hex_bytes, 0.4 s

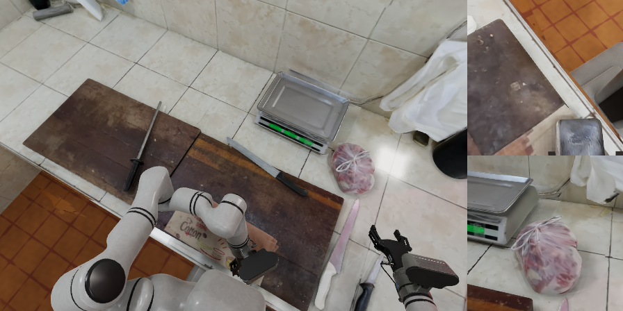R 446 752 108, 18 57 80, 98 -2 -21, 62. L 41 848 16, 15 94 -31, -89 0 -45, 62. Camera 927, 0 90 43, 100 0 0

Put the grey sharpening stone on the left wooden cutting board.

8008008008008008000007F77FA8A7800800800000
